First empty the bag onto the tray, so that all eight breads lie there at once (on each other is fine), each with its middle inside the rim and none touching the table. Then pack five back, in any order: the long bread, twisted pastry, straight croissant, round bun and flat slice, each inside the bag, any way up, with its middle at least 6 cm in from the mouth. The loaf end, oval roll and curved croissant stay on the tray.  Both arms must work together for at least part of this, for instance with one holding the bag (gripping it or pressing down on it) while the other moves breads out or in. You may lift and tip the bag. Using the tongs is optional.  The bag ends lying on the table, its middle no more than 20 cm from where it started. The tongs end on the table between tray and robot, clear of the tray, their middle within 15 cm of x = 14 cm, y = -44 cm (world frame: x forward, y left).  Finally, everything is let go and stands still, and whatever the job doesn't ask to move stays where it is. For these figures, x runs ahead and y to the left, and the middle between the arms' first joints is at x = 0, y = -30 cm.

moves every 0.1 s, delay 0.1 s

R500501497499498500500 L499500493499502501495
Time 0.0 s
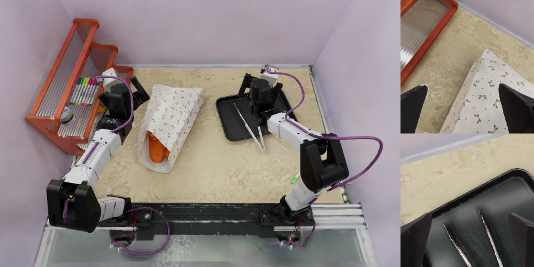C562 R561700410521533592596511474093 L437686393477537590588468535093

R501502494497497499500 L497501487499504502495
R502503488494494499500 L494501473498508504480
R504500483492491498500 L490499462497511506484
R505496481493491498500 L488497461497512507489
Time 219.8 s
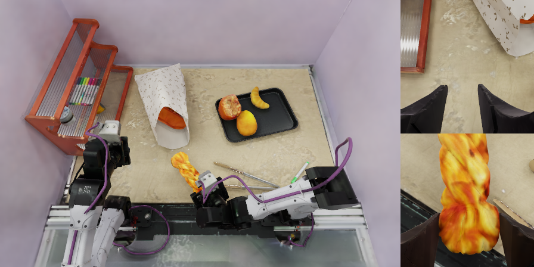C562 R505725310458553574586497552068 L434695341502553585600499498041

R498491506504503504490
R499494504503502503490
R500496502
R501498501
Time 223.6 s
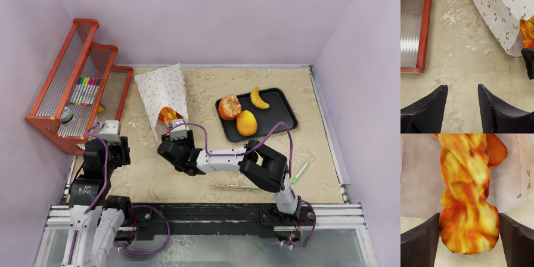C562 R478728365482547586598501519068 L434695341502553585600499498041

R494506507498497500510
R495506506498497500509
R495507505498497500500
R496508505497497500500
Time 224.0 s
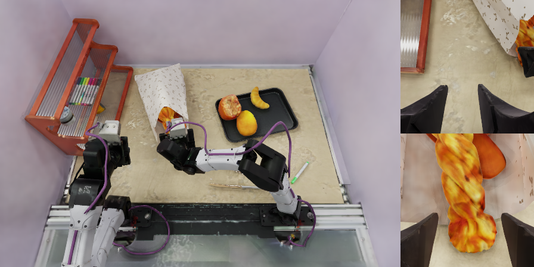C562 R478728365482547587598502519077 L434695341502553585600499498041

R496508505497497499500
R497508504497497499500
R498506502498498499500
R499504499
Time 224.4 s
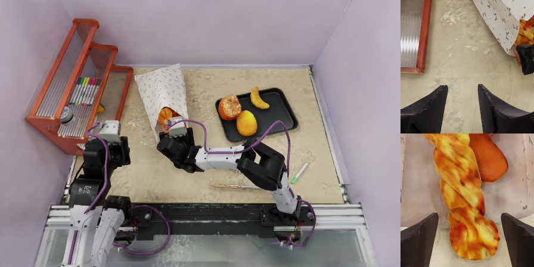C562 R477730367481549585598502521077 L434695341502553585600499498041

R499501498
hold
hold
hold
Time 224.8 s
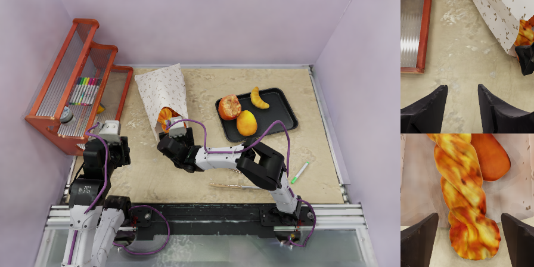C562 R477730366480549585598502522077 L434695341502553585600499498041

R503500492
R506500485
R511502472500500500490
R517503459500500499490
R515497464501501501493
R513490467502501503485
R515492471502502503485
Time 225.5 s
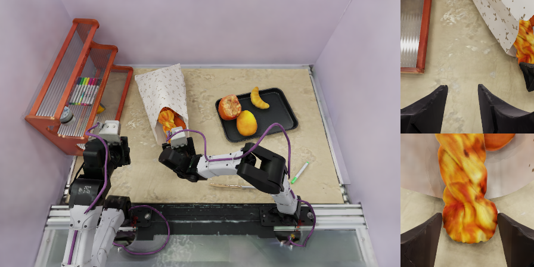C562 R479734356478552583596499526064 L434695341502553585600499498041

R520501469501502501473
R518506467500501500483
R514507477501501501481
R512506487501502501492
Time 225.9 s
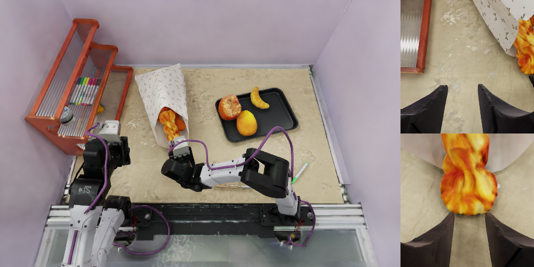C562 R482739346477554581596496529035 L434695341502553585600499498041

R508502502502504502492
R504500510502504503500
R501499518502504503500
R499500523502503502500
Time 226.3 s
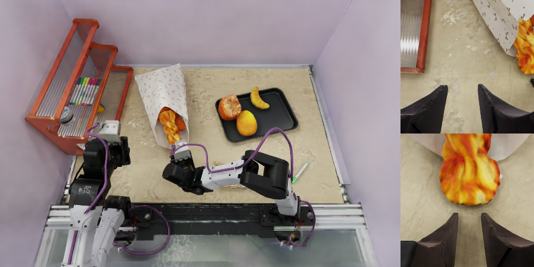C562 R482739346477553582596498529027 L434695341502553585600499498041

R498499528502503501500
R494495529
R491491528
R490490527502499501500
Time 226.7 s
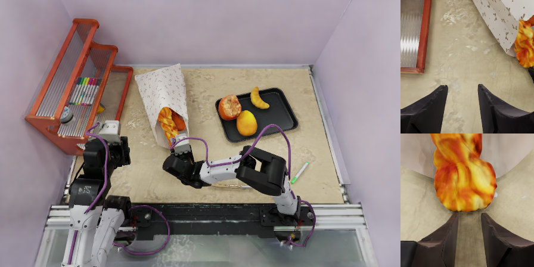C562 R482739355479552583597498526027 L434695341502553585600499498041

R491489527504499501500
R492490526506499501500
R493490525507499501500
R493489523507499502500
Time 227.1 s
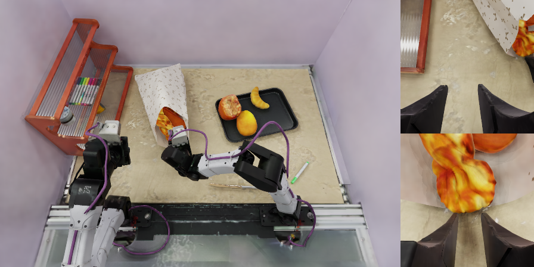C562 R479737362478549584596498526027 L434695341502553585600499498041

R494488521506499502500
R495489515505499503500
R495490513505499503500
R495491511504499503500
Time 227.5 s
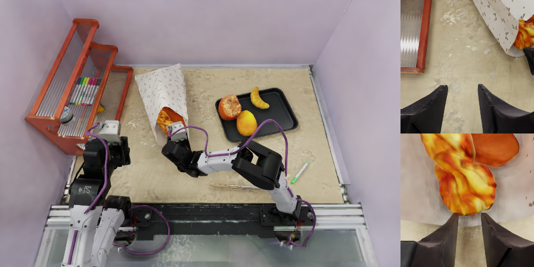C562 R478735367477545586596497527027 L434695341502553585600499498041

R495492512504500502500
R496493513504500502500
R496492513504500503500
R496491512504500503500
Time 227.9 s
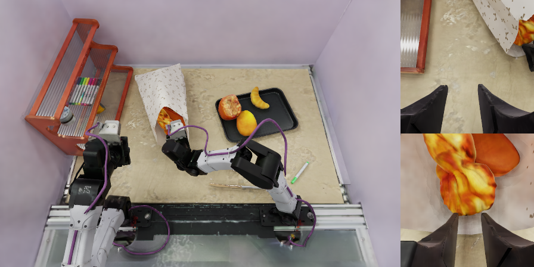C562 R477734369476543587596497528027 L434695341502553585600499498041

R497492510503500503500
R498494507502500502500
R498495505
R499496505
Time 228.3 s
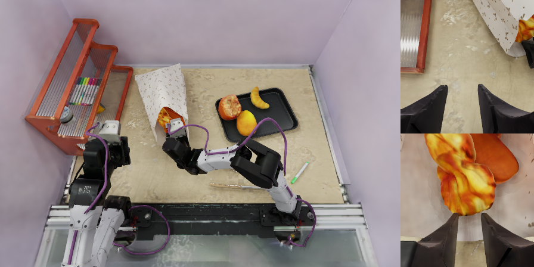C562 R477733370475541588596497529027 L434695341502553585600499498041

R499496504
R499497504
R499497504
R499498503
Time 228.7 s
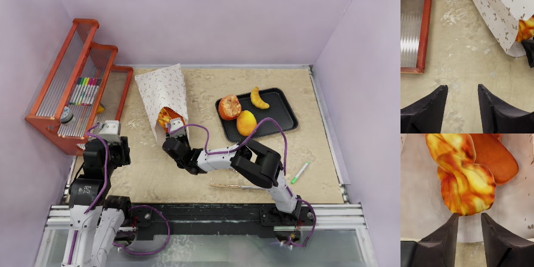C562 R476733371475540588596497528027 L434695341502553585600499498041

R500499502
hold
hold
hold
